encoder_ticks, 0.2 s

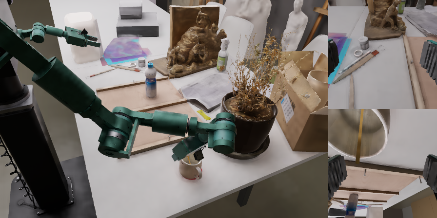R joints -59 79 141 -59 5 109 47, 495 -377 131, -11 49 -86, -98 -22 0, 80. L joints 117 98 -92 -120 26 28 -22, 355 476 258, 92 1 -40, 1 -100 -1, 80. Camera 178 -921 806, 32 73 -60, 92 -39 1
1377,2950,3649,1380,2106,3286,2588,80,3378,3161,1001,679,2343,2372,1799,80

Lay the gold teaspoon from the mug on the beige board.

1381,2949,3645,1381,2103,3288,2590,80,3378,3161,1001,679,2343,2372,1799,80
